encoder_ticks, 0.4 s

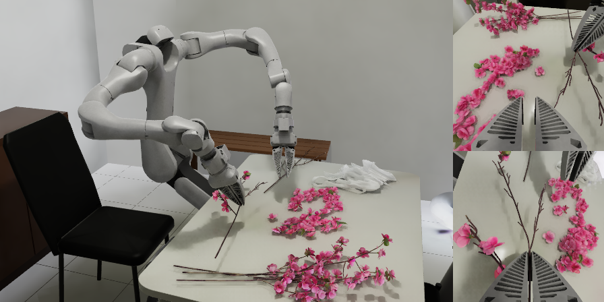R joints -108 -69 13 -115 0 -7 61, 447 -295 88, 34 41 -85, 93 0 37, 5. L joints -17 29 124 -93 -83 24 -16, 549 -83 125, 16 -55 -82, -97 -24 -3, 23. Camera 908 -1736 831, -32 88 -34, 94 34 0
824,1267,2197,742,2048,1968,2745,5,1854,2378,3457,991,1102,2325,1869,23

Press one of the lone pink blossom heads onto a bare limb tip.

824,1267,2197,742,2048,1968,2745,4,1901,2333,3428,1083,1117,2349,1839,24
